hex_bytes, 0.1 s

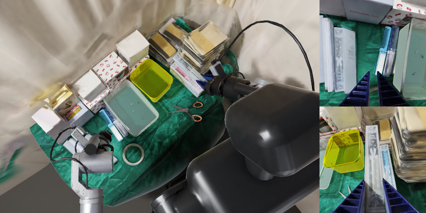R 176 980 377, -63 59 50, 71 18 68, 33. L -246 1016 122, -17 90 41, 63 -22 74, 16. Camera 1145, 0 97 25, 100 0 0

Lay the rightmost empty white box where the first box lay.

7A184886A7C98037A0C917DF76E8B8882825838DFB
